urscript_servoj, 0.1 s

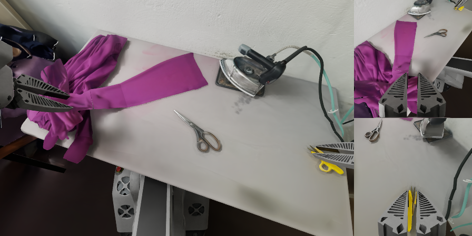R joints -145 -77 53 -73 31 -2 64, 163 -593 27, 29 31 -91, 74 -67 1, 26. L joints 40 86 23 -129 -41 61 -58, 294 243 169, 17 -38 -91, -91 -42 0, 35. Base. Camera 75 -72 552, 39 -2 -92, -2 -100 2
servoj([-2.5341, -1.3472, 0.9266, -1.2792, 0.5492, -0.0272, 1.1147]) # right
rq_move(199) # right
servoj([0.6898, 1.5032, 0.4028, -2.2464, -0.7165, 1.0702, -1.0154]) # left
rq_move(181) # left
set_base([0.000, 0.000, 0.0000])

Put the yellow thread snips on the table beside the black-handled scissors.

servoj([-2.5512, -1.3190, 1.0094, -1.3221, 0.5169, -0.0707, 1.1568]) # right
rq_move(255) # right
rq_move(179) # left
